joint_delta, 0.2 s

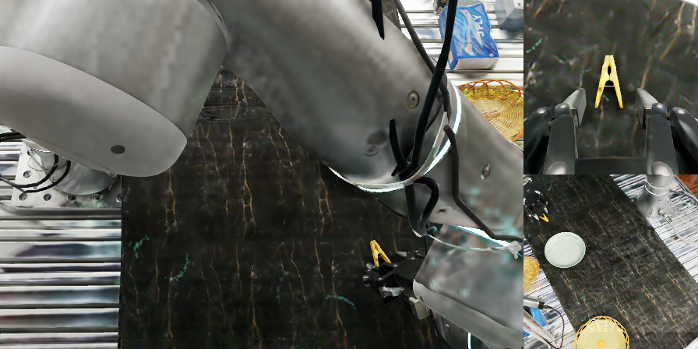R joints -35 -49 10 82 12 23 -138, 528 -268 17, -11 42 -90, 97 25 0, 49. Camera 275 -376 842, 6 34 -94, 99 -12 2

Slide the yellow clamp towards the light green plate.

R503498499501497502500499
